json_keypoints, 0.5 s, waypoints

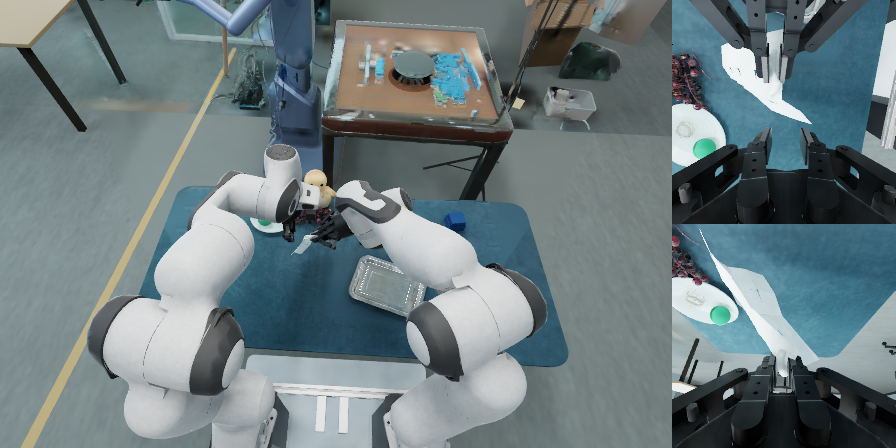R 470 64 256, 6 73 -68, -100 2 -6, 11. L 457 138 291, -3 1 -100, -100 -1 3, 30. Camera -128 0 1212, 56 0 -83, 3 -100 2
{"right": {"points": [463.1, -24.0, 338.0, 485.3, 63.4, 257.4, 454.8, 64.1, 255.5]}, "left": {"points": [460.5, 136.7, 411.4, 432.3, 137.7, 292.2, 482.2, 138.0, 290.8]}}

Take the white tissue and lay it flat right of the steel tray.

{"right": {"points": [496.8, -93.8, 337.1, 512.4, -5.4, 256.9, 492.4, -5.0, 255.9]}, "left": {"points": [455.4, 208.0, 441.5, 430.1, 208.4, 321.6, 479.7, 207.2, 321.4]}}
